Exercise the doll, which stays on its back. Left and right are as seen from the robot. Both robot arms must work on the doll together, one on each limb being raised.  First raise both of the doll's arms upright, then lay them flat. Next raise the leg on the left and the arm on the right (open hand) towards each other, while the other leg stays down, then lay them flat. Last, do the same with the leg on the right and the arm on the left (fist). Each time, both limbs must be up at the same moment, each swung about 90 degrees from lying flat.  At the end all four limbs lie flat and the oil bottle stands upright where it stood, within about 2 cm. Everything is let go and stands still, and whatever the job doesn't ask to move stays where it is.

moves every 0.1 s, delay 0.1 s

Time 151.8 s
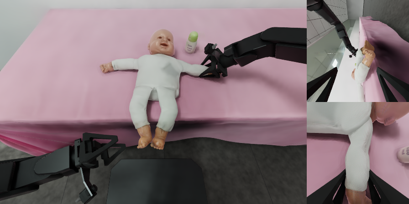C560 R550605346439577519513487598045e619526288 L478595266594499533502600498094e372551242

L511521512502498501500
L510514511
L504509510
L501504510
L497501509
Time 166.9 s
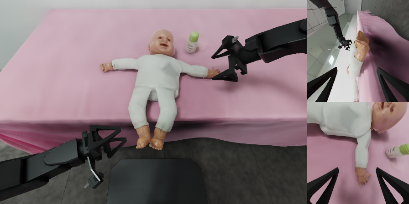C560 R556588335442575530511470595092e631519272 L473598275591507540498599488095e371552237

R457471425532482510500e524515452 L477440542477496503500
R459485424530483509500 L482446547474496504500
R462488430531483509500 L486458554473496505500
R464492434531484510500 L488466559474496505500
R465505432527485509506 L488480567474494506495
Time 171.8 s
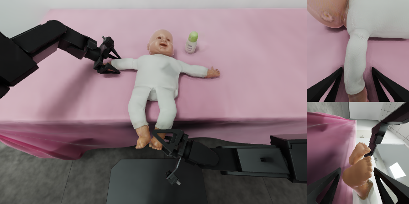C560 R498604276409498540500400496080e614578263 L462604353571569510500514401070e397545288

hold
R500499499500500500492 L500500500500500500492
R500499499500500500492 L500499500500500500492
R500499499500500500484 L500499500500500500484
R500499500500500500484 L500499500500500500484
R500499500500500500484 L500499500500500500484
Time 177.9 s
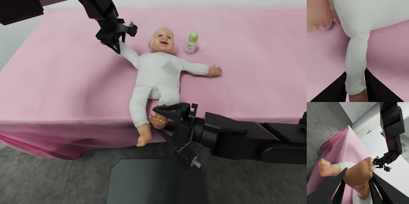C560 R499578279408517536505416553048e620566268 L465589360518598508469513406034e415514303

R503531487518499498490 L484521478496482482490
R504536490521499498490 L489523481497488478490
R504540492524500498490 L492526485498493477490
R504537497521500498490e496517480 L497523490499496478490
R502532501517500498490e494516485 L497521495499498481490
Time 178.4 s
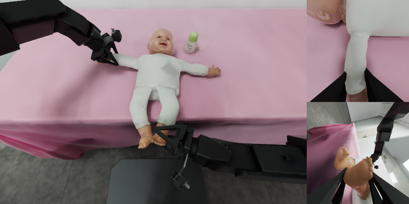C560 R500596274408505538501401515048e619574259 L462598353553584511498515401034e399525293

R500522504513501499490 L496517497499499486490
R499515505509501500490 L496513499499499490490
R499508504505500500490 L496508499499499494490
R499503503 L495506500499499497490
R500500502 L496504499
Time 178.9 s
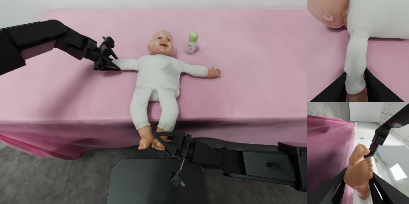C560 R500604274407499537500400496048e617579256 L462603352571570512502515401034e396533291

L497503499
R500499502 L497503499
L497503499
R499499502 L497503499
L498503498
L498502499
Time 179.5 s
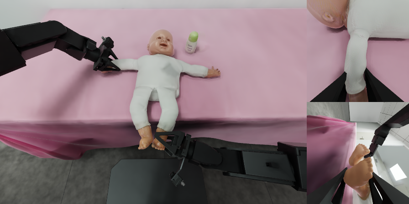C560 R500604275407498537500400496048e617579256 L462604352571569512502515401034e396534291

L499501499
hold
hold
R500499501501500500534 L500496500500500500531
R500499501500500500534 L500491501500500500531
R503500497500499500540 L501483502501499499530
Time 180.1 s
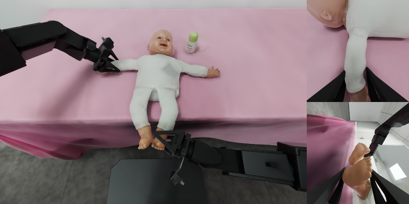C560 R500604275408498538500400496066e617579256 L462604352571570511502514401051e396533290

R506499494500499500523 L501476503502499498513
R519502490499499499512 L490469501502500498522
R530503485 L478460502502499498518
R540507482499500497500 L472454506504498499510
R538505480499500497500 L473455505504498499500
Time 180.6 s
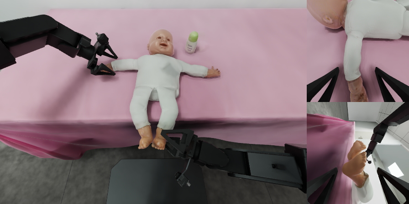C560 R506603274408496538503400495097e621576254 L457598349571570509501511401087e393530288

R528504482498499498500 L484461504503499498500
R521503485498499498500 L489468504503499498500
R513504488498499498500 L495476504503500498500
R510503488498498498500 L496480504503500499500
R507503490 L498482505503499499500
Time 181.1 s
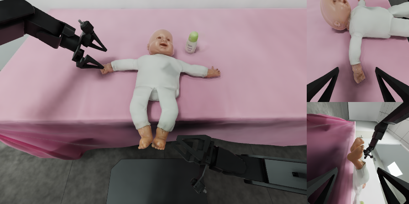C560 R516603271408496539502400494097e627570249 L450589349571570509502511401087e389525284

R506503491 L499483506503499499500
R505502492 L499484505503499498500
R505502492 L500485505503499498500
R505502492 L499485505503499498500
R505503492 L499485505503499498500
R503501494 L499487504
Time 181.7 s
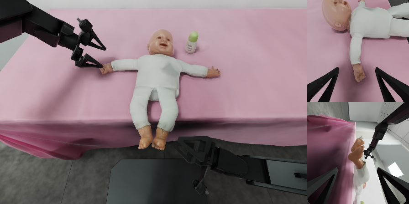C560 R517604270408497538501400495097e628570249 L450588349570570510502513401087e388524284

R501500496 L501492502
R501499497 L501497500
L500498500
L500498500
hold
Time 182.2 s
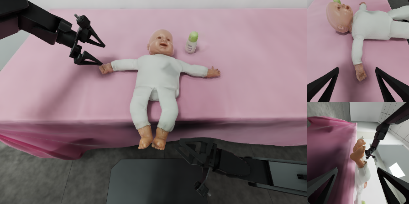C560 R518605269407499538500400496097e628569248 L450586350571569512503514401087e388523283

hold
hold
hold
hold
hold
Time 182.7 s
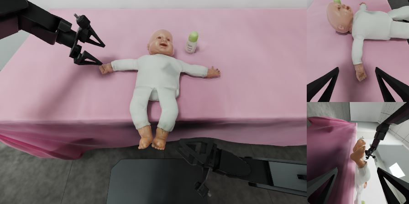C560 R518605269407499538500400496097e629569248 L450585350571569512503514401087e388523283

hold
hold
hold
hold
hold
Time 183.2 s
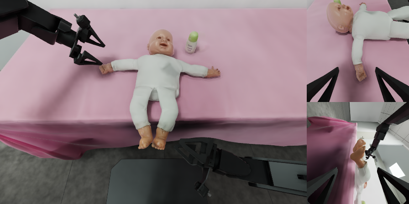C560 R518605269407499538500400496097e629569248 L450585350571569512503514401087e388523283

hold
hold
hold
hold
hold
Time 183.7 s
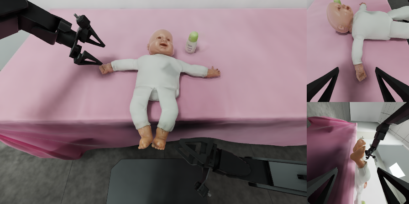C560 R518605269407499538500400496097e629569248 L450585350571569512503514401087e388523283

done
